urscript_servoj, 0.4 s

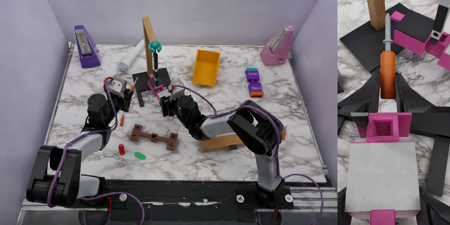R joints 47 117 55 47 16 4, 389 57 63, 83 50 -25, 51 -86 -1, 50. L joints -8 73 23 46 17 1, 368 201 155, 89 -43 -10, -44 -90 0, 13. Camera -175 60 936, 50 -1 -87, 0 -100 1
servoj([0.8279, 2.0373, 0.9611, 0.8264, 0.2872, 0.0653]) # right
rq_move(103) # right
servoj([-0.1471, 1.2771, 0.4000, 0.7961, 0.2999, 0.0202]) # left
rq_move(217) # left

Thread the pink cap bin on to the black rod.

servoj([0.8601, 2.0773, 0.9825, 0.8206, 0.3253, 0.0752]) # right
rq_move(139) # right
servoj([-0.1471, 1.2771, 0.4000, 0.7906, 0.2999, 0.0202]) # left
rq_move(255) # left
